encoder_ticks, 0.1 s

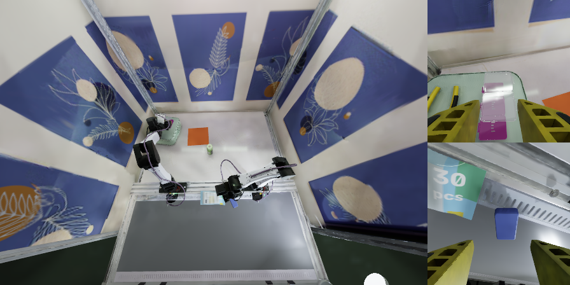R joints 103 75 47 -62 -14 82, -82 -120 67, -24 -5 -97, 37 -93 -4, 61. L joints 17 102 65 10 26 14, 510 381 166, 89 -18 -42, -21 -98 -2, 38. Camera -166 -16 942, 51 1 -86, -2 -100 -2
3222,2901,2587,1340,1891,2976,61,2243,3209,2788,2162,2342,2210,38

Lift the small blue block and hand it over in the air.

3244,2921,2586,1332,1883,2988,62,2255,3250,2802,2175,2363,2206,0
